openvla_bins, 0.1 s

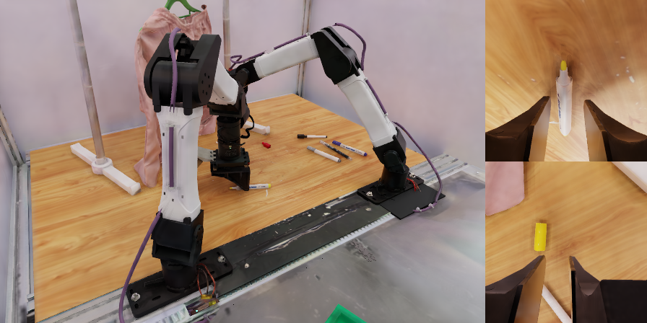R -47 -131 1114, -18 26 95, 98 8 16, 23. L 2 58 886, 0 85 53, -9 -52 85, 31. Camera 532, 0 -85 -52

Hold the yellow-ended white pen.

124 129 130 130 129 130 69 129 128 128 128 128 128 93
